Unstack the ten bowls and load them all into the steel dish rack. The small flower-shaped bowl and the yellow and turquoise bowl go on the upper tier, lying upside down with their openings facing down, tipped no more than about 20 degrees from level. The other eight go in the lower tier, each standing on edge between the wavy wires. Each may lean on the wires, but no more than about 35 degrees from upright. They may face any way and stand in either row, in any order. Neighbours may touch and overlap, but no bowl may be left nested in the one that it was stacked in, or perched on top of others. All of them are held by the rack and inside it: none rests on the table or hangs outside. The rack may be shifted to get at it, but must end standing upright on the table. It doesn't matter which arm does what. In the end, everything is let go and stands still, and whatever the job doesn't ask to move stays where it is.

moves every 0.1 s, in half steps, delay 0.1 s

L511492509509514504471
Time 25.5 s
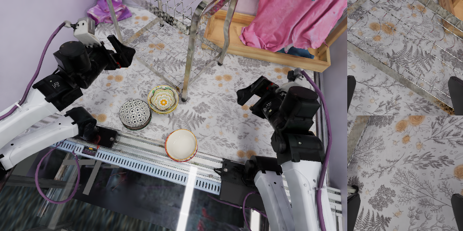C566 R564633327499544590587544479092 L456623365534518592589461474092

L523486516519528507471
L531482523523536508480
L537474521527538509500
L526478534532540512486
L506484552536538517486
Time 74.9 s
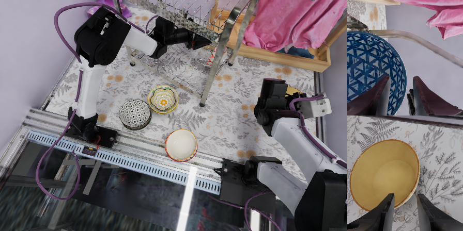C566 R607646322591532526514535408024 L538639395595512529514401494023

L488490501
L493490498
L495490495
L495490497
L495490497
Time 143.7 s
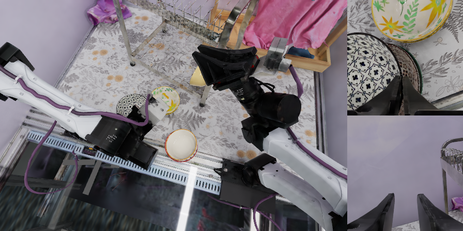C566 R515577323435442549551514585024 L477643312534553578573537443003

L502486501
L502470506497502497497
L511448509492502486497
L520432513487502477497
L529428517482500465497
L540434518478500458497
L546444518477500452497
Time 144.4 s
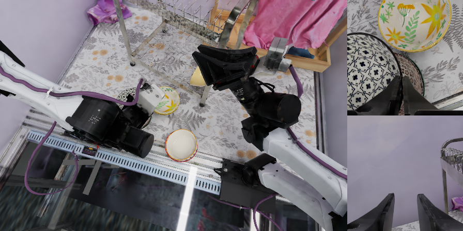C566 R515577323435442549551514585024 L478634315540554574576525441003

L556448516473500447497
L560454515474500443497
L562462516474500443497
L563470518474502443497
L565468519473502439497
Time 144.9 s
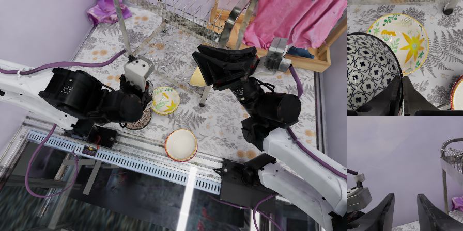C566 R515577323435442549551514585024 L482625321552551569582494443003

L568464521474504435497
L572458520475506430497
L572454522476506428497
L574448521476508426497
L572444522476508421497
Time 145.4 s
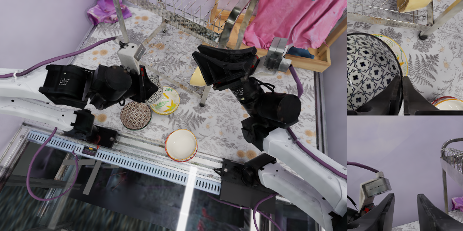C566 R515577323435442549551514585024 L487623329562544565579465450003

L571438524478510419497
L567434525479510417497
L566426528478510413497
L559422527481510414497
L555418526483512414497
